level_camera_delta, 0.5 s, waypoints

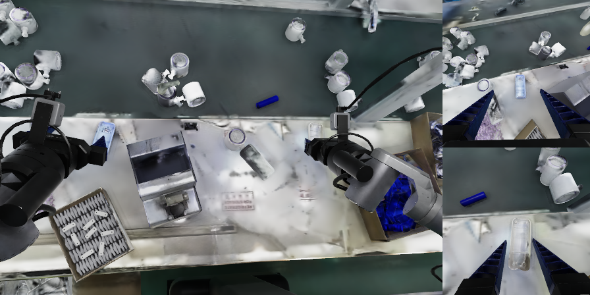R 400 806 284, -3 79 62, 100 0 5, 58. L -210 671 224, 11 72 69, 99 0 -16, 103. Camera 824, 14 95 29, 99 -15 0

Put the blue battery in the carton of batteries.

R490477510500492500538 L500500500500500500501
